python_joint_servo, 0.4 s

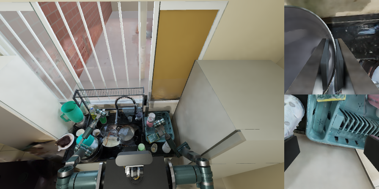R joints -66 89 60 -114 -13 132 -90, 410 -249 392, 22 -31 -92, 94 33 11, 80. L joints -123 -80 123 -78 -12 80 -26, 676 374 319, 41 3 -91, -6 -100 -6, 6. Camera -73 -21 1544, 65 -4 -76, -6 -100 1
right.servo_j([-1.147, 1.556, 1.053, -1.994, -0.229, 2.300, -1.570])
right.gripper.move(0.080)
left.servo_j([-2.147, -1.393, 2.153, -1.355, -0.203, 1.404, -0.448])
left.gripper.move(0.006)

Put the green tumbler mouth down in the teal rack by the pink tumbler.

left.servo_j([-2.038, -1.357, 2.167, -1.524, -0.106, 1.354, -0.514])
left.gripper.move(0.000)
